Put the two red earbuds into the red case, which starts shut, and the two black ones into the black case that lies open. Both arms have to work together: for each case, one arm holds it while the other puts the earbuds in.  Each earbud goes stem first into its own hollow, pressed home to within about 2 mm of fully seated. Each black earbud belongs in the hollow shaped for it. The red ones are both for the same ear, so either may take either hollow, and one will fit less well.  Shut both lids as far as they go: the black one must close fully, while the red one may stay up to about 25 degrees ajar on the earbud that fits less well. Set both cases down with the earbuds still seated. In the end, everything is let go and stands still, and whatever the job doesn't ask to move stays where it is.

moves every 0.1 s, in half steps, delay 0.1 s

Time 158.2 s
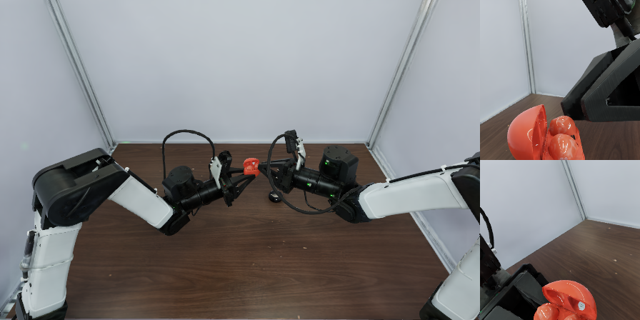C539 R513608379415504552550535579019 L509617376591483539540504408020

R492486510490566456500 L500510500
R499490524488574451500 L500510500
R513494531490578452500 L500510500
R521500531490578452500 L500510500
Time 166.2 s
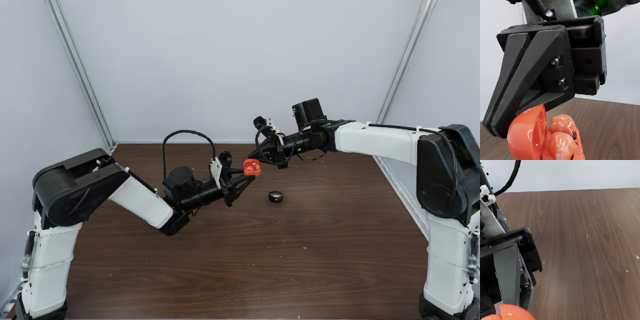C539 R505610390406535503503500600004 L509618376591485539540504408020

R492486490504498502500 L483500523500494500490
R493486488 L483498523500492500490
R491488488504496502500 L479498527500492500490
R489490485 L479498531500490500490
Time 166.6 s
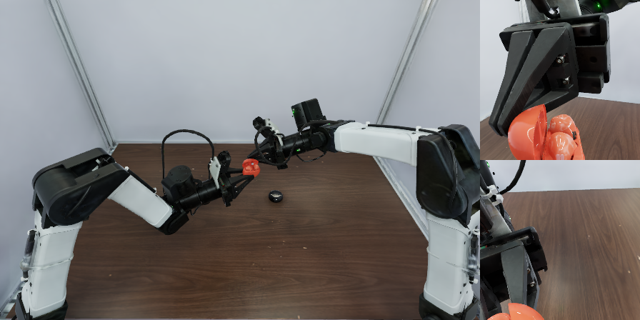C539 R504610390406535503503500600004 L508618377591485538539504408020

R489490483 L477498533500488500490
R489492483 L474496535500488500490
R489494483 L476496535498486498490
R491494482 L476496535498486498490
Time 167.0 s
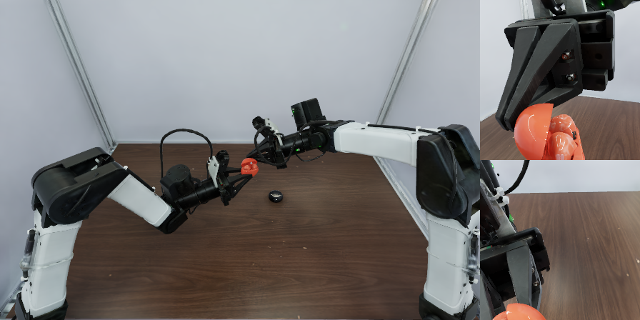C539 R504610390406534503503498600003 L507618378591485538539504408020

R491496482 L479496531500488498490
R493496484 L483496527500488498490
R497494486 L485494523500490498490
R497494486 L487494523500490498490
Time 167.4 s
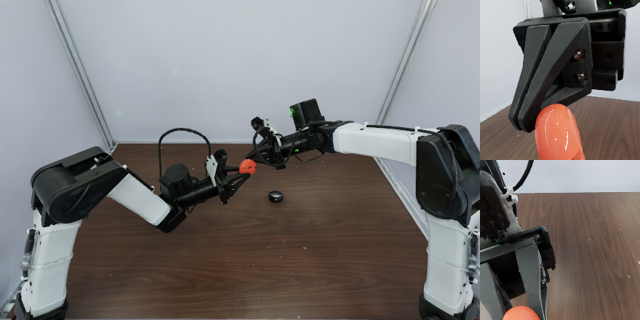C539 R503610390406534503502498600003 L506619379591485539540504409020

R502482490 L487494521500490498490
R506474494502500502500 L487494521500490498490
R508468496 L489494522500490498490
R510466498504500504500 L489496522498490500490
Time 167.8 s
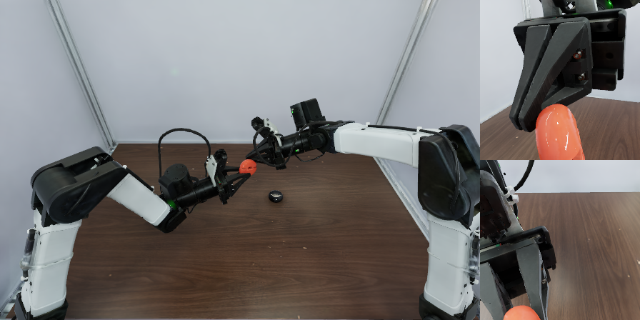C539 R503609389406534503503497600003 L506618379591485539540505408020

R512464499 L491500522498490500490
R514464501504500504500 L491502522496490502490
R514462501504500504500 L491502520496490502490
R516462503504500504500 L493504520496490502490
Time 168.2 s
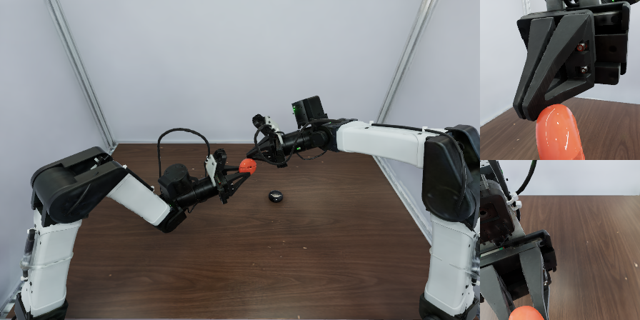C539 R504607389406533504503496600003 L506617379591484539540505409020

R516468503504500504500 L493502516496492502490
R514476509 L502496502
R511480515506502504500 L513492485502508500490
R511482515506502504500 L517490477504510498490
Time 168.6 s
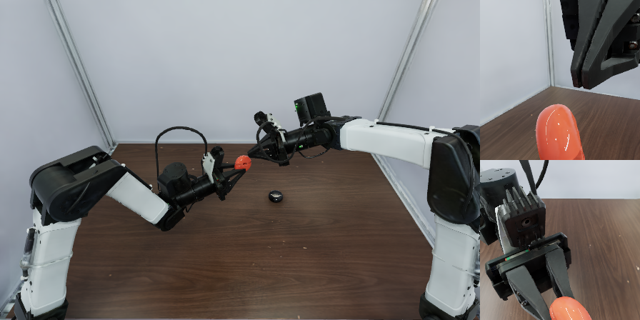C539 R504604387406533503502496600003 L503619384587487547548503412020

R509484514506504504500 L515486479504510498490
R511484517506504502500 L511486482504508498490
R507484514506502502500 L509488484504508498490
R507486514504502502500 L507488488504506498490
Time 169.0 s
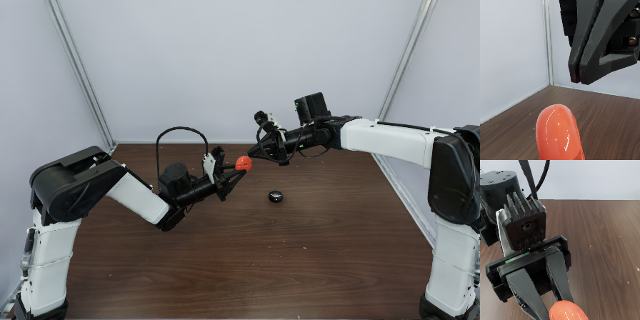C539 R504604387405532503502496600003 L503620384587487547547503412020

R505488512 L504488492504504496490
R504490510 L502488496
R500492506 L502488498
R498494502 L500490500
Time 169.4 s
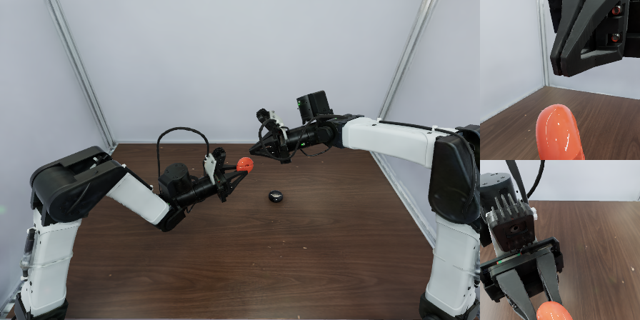C539 R505603388405532504503495600003 L504619382589486545545503411020

L498492500
hold
R500504500
R500504500
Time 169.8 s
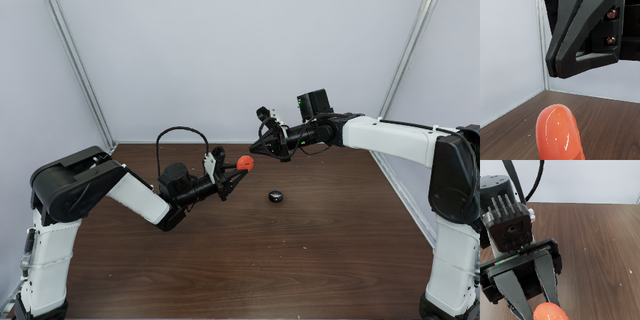C539 R505601389405531504503494600003 L504618382588484544545504411020

R500504500
R500504500
R500504500
R500504500
R500504500
R500504500
R500504500
R494508496 L506502492500502500490
R488510491498496500500 L513500485500504500490
R488518493496496498500 L517500481
R488526497494498498500 L519500479500506500490
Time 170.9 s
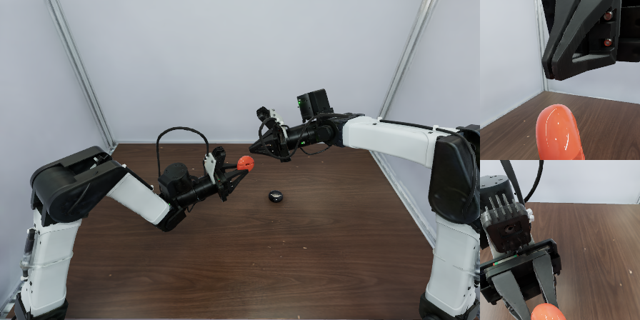C539 R505601388405531504503494600003 L505618381589484543544504410020

R488536501492498496500 L513500487
R486548501490498494500 L504500496
R486548501490498494500 L498500504
R486544499492498496500 L492500510500498500490
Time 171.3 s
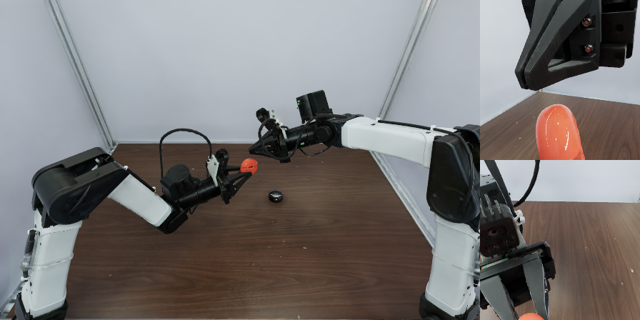C539 R505603389405532504502495600003 L507618379590484541543504410020

R484532493494496496500 L489500516
R482528491494496496500 L487500515500496500490
R482528489494496496500 L485500519
R484528491494496496500 L481500523500494500490
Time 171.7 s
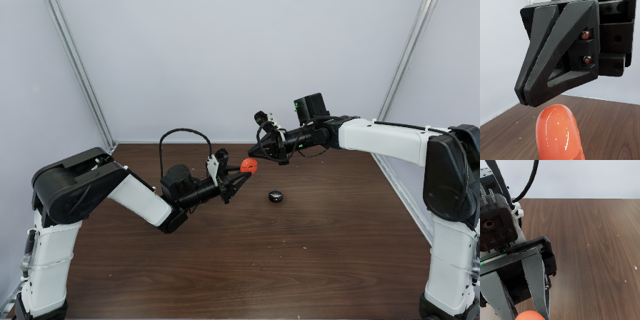C539 R504605389405533503502496600003 L506618380590484542543504410020

R486528493494496496500 L481500523500494500490
R486528493494496496500 L481500523500492500490
R486528491494496496500 L483500521500494500490
R486530491492498496500 L485500519500494500490
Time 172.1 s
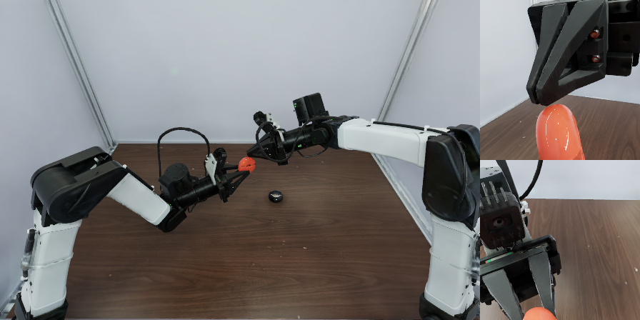C539 R504605389405532503501495600003 L505618381589484542543504410020

R488530491492498496500 L487500515
R488530491492498496500 L489500514
R494524496492498498500 L496500506
R500518500494500498500 L502500500500498500490
R504508500496502498500
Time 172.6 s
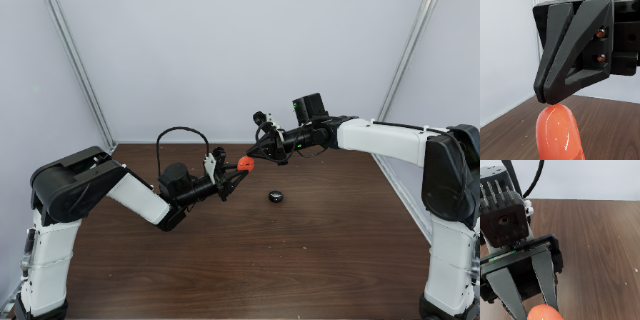C539 R504605389405532502501495600003 L505618382589485543544504410020

R506500500498502500500 L504498498
R506498500
R508492500
R512486501500502500500
R512482501502504502500 L498498502
R514476499
R514472499504504502500 L498498504
R514472499 L498498504
R514472499
R514474499
R514474499
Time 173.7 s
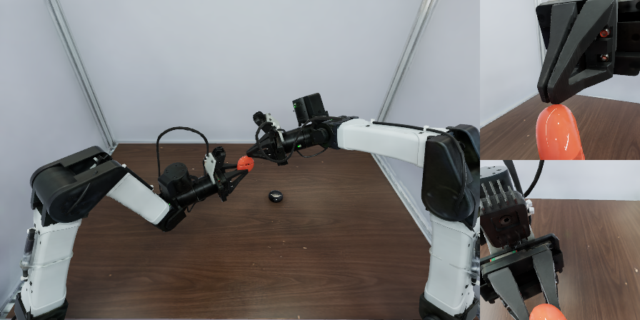C539 R504605389405532502501495600003 L504618382589485544545504411020

R512476499
R510486500
R506502500
R502514502
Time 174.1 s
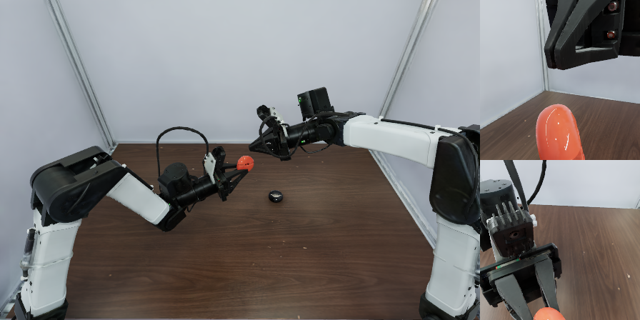C539 R505600388405530504502492600003 L504618382588484544545504411020

R500516502
R500510504
R500508504
R500508504
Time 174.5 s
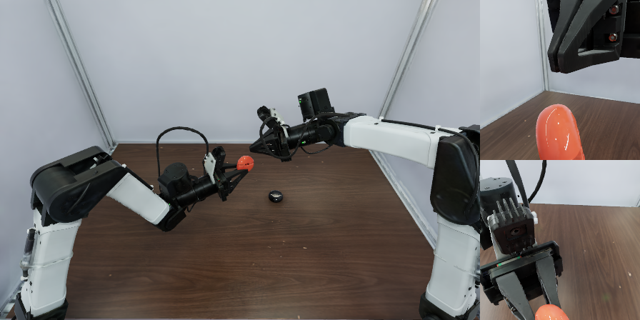C539 R505600388405531504502493600003 L504618382588484544545504411020

R500508504
R498508504
R498508504
R498506504
R506506496496510498535 L498510500506502510490
R515508489496518496535 L496520500511502521490
R533506469492540492523 L492544502524502545490
R548478454496558492500 L490568500535504566490
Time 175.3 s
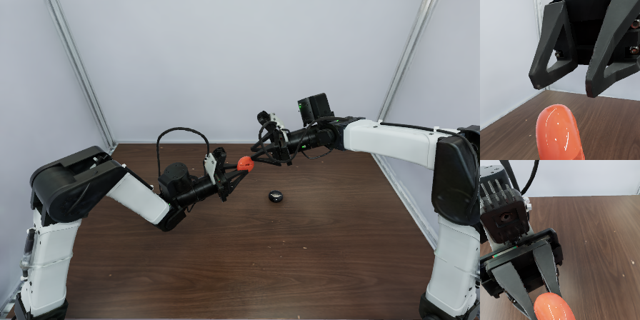C539 R508607387407535507507499600037 L504619382589486543545508411020

R559450445502574492500 L482590503544506586490
R559434445506582492500 L480610503550506598490
R562446455504586490500 L478626501549508606490
R568470465499590488500 L478630499551508610490
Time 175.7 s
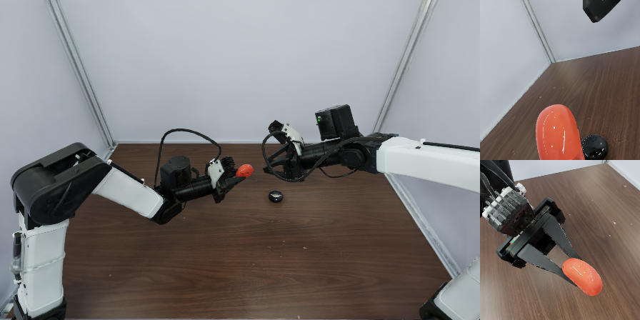C539 R517606377414543529533501594037 L502625384590504543539536415020

R563490481495578488500 L474628501553506610490
R557502488494566490500 L470624503555506613490
R542504502496546492500 L470618501553506608490
R530504507498530496500 L468612499549506604490
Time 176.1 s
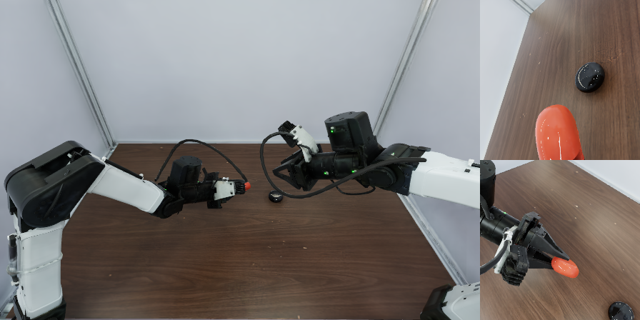C539 R525602369433548557564499577037 L497641386580538547507572431020

R518496507502518498500 L468602501538504586490
R508490502504508500500 L468600503527502569490
R502488500504504502500 L472596503514500547490
R500486498 L478590501505500532490
